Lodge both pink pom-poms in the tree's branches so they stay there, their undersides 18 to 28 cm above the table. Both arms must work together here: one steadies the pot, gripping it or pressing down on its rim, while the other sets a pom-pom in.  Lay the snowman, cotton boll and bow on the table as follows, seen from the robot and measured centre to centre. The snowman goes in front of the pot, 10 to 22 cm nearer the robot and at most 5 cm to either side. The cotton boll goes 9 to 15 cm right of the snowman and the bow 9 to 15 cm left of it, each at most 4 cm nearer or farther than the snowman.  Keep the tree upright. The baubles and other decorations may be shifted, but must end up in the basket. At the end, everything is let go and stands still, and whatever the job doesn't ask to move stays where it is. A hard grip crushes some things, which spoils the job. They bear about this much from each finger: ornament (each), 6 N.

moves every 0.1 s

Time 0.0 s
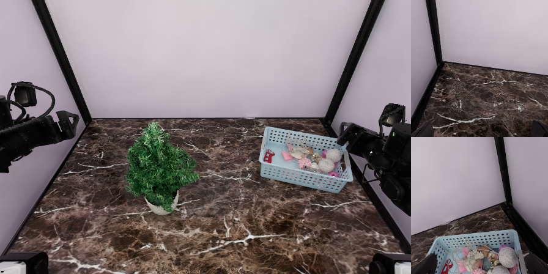C541 R603607382514517597594530481091 L398593376505531595598482501091

R498514498491499500500 L511507496497508495493
R496528495481497501500 L523514492495516491493
R494534494473496501491 L529525486491522486482
R493529496469495502491 L533535482488526482486
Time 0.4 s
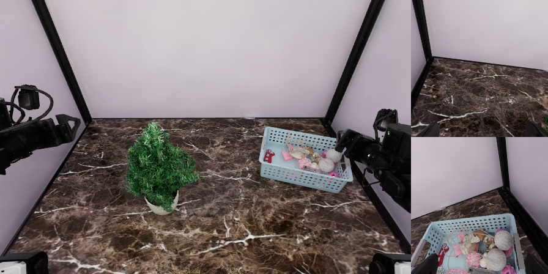C541 R602614380512534593594527478086 L401597375516535592597476492076

R492523497467495502487 L535542478486528479477
R492524495466494502493 L537541476486530478485
R492528493464494502490 L539540475487531477477
R491531490463494502494 L539538475487531477486
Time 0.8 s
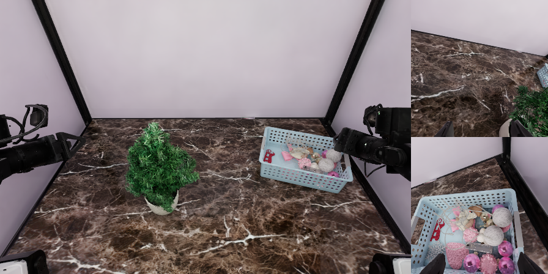C541 R600620381507561579594522475072 L408608369542540581587456477048

R492530489463494502489 L538538475487531477477
R492528488463494502493 L536540477486530477485
R492526488463494502489 L535541479483527476479
R492525487463494502493 L533540479480523476488
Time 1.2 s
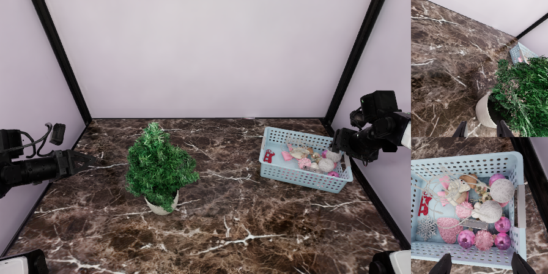C541 R599628381503582557595516473062 L415620365565541564571437468026

R492524486463494502489 L533534481478519477487
R492524484462493502494 L533529482476515478494
R492522484462493502490 L535526482474513479491
R491521484462493503493 L535525483473511478495
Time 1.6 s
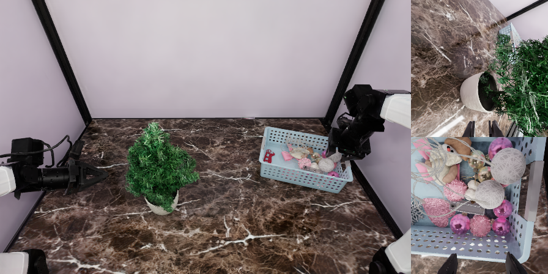C541 R597636382499598522596507473048 L423634361581542542553417481010

R491520486464494503490 L533527485471510479494
R490519489465494503494 L531528486471509480500
R491515491472495502493 L527521488476508483493
R491510491477495502500 L522514489482506486500
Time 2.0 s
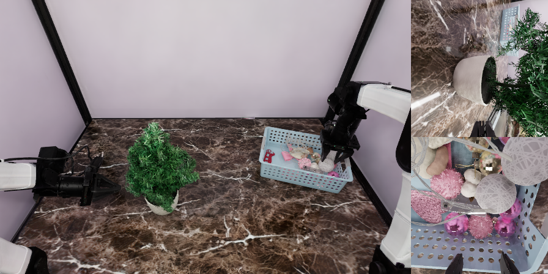C541 R596644385497600495597502475038 L431645359588540525540408504000

R493503486485496501500 L515504491490504489500
R495495486490497501500 L510497493495503491500
R495493487493498501500 L507495493497503493500
R496493489495498501500 L507495493498503494500
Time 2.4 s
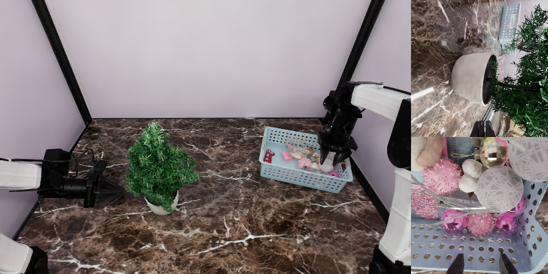C541 R595645384497599487597500477037 L432646358590538523537407508000

R496494491496499501500 L506495493498503494500
R496495492496499501500 L506495493498503494500
R496495493496499501500 L506496493498503495500
R497496495 L504498494498502496500
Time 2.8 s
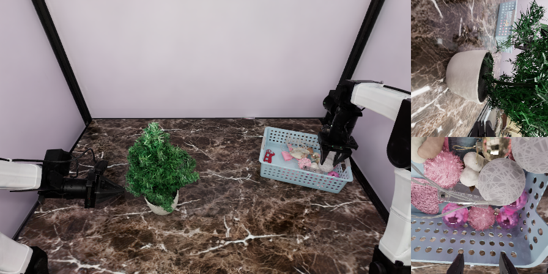C541 R595644383496599485597501478037 L434645357592534521533406508000

R499499497 L503499496
R500501497 L501500498
R500502499
R500502501
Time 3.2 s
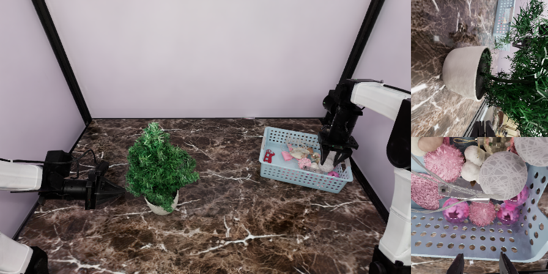C541 R594643382496599483598501478037 L434644356593533519531405509000

R501502501
hold
hold
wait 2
R500512506503500500500
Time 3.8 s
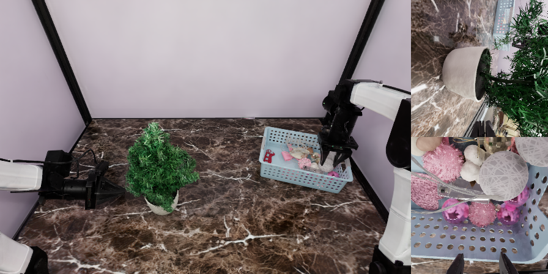C541 R594644382496598483598500478037 L434644356593533519531405509000

R500523510506499500500
R500537506504499500500
R499545501
R499540500
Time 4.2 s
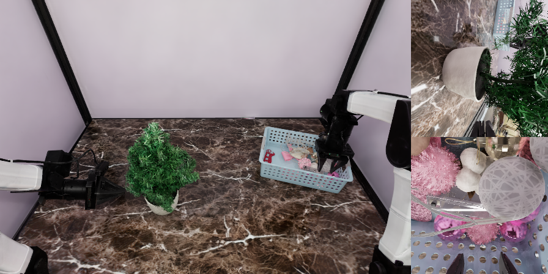C541 R594653381496599484598501479037 L434644356593533519531405509000

R499536501502500500500
R498529502
R497525501
R496522499501500500500
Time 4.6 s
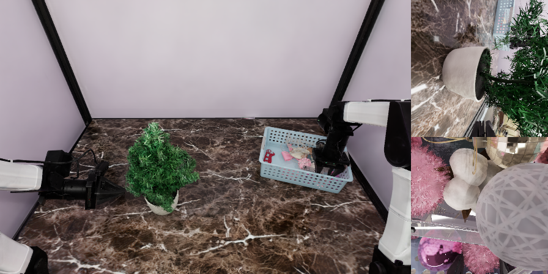C541 R594661381496599484598501479037 L434644356593533519531405509000

R495519497500500500500
R496514498
R497511498
R498508498499500500495
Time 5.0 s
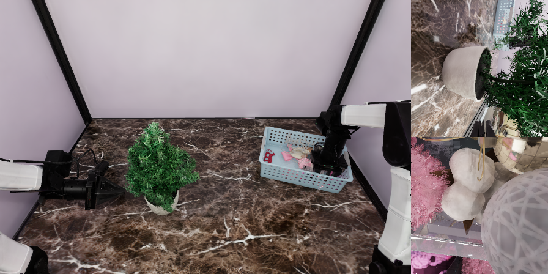C541 R594663381496599485598501479036 L434644356593533519531405509000

R498507497499500500495
R498506497499500500495
R498506497
R498505497
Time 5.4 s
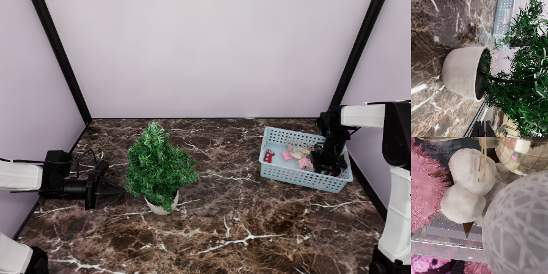C541 R593664381496599485598501480031 L434644356593533519531405509000

R498505497
R499493494497500500495
R500481491495501500495
R500466491494501500495
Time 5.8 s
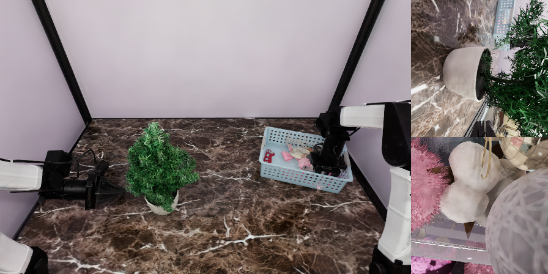C541 R593664380496598483598501480030 L434644356592533520532406509000

R500452492493502500509
R496437500497501500500
R493428505500501499500
R492435505502501499500
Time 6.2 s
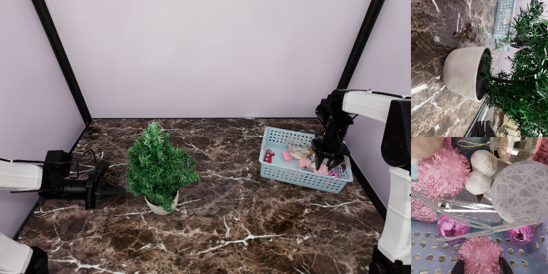C541 R591649383496599483598501480031 L434644356592533520532406509000

R493444503502501500500
R498464496
R501476493
R502484493
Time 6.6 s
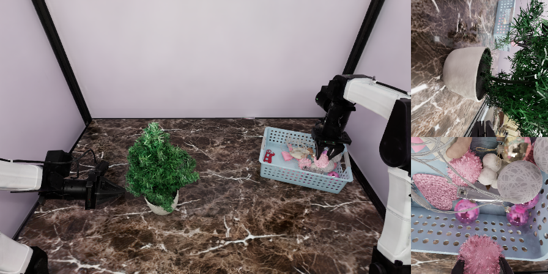C541 R590641384496599484598501481031 L434644356592533520532406509000

R502486495
R502487498
R502487499
R502488499
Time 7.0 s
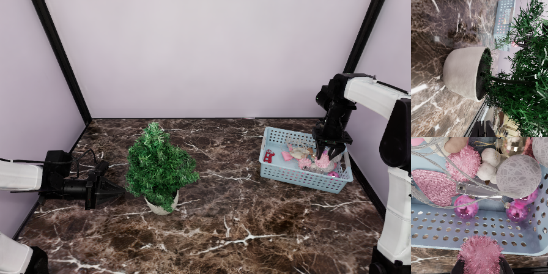C541 R590640383496598483598501480031 L434644356592533520532406509000

R502491500
R502493499
R502494500
R501495501
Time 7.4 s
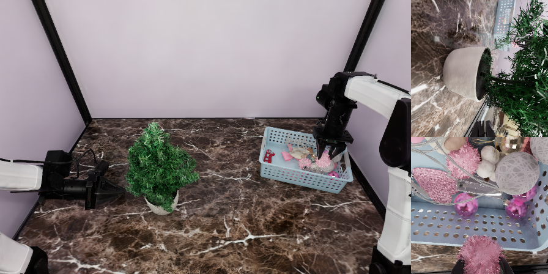C541 R590639383496598482598500480031 L434644356592533520532406509000

R501496501
R500496501
R500497501
hold
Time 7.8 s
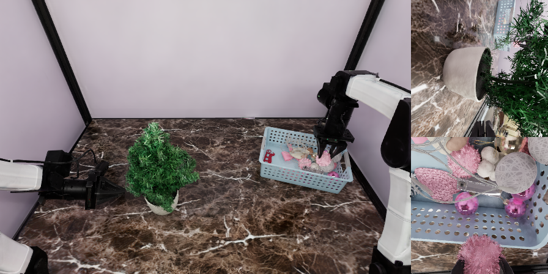C541 R590638383496599484598501480031 L434644356592533520532406509000

hold
R500502501
R500502501
R500502501
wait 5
R490497503506497502500 L504499505500499500509
R479492506513493505500 L508499509501498501500
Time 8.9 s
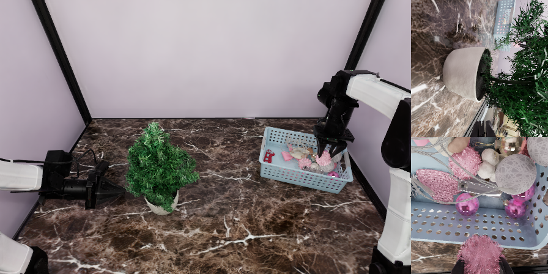C541 R589638384496599486598502480031 L435644357592533519532406509000

R462482499520488508500 L513498510
R447472491525483511500 L515498510
R438466488528479512500 L516497511502498500500
R436466490530478513500 L517496511502497500500
